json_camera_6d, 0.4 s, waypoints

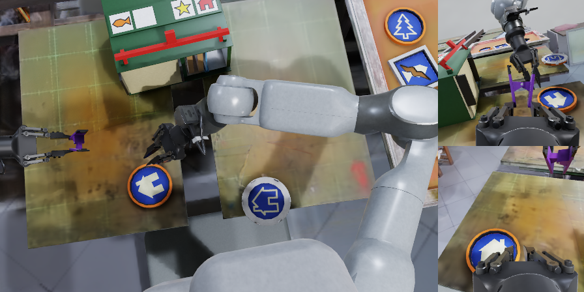R -174 34 1119, -65 44 62, -39 -89 23, 20. L -338 -5 1056, 91 -5 40, 9 99 -7, 30. Camera 1153, 0 -24 -97
{"right": {"position": [-0.174, 0.034, 1.119], "rotation": [-0.656, 0.095, -0.749, -0.389, -0.893, 0.227], "gripper": 0.020}, "left": {"position": [-0.338, -0.005, 1.056], "rotation": [0.396, -0.102, -0.913, 0.086, 0.994, -0.074], "gripper": 0.030}}

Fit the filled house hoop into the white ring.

{"right": {"position": [-0.181, 0.040, 1.135], "rotation": [-0.653, 0.089, -0.752, -0.380, -0.898, 0.224], "gripper": 0.021}, "left": {"position": [-0.337, -0.004, 1.056], "rotation": [0.397, -0.102, -0.912, 0.087, 0.993, -0.073], "gripper": 0.000}}
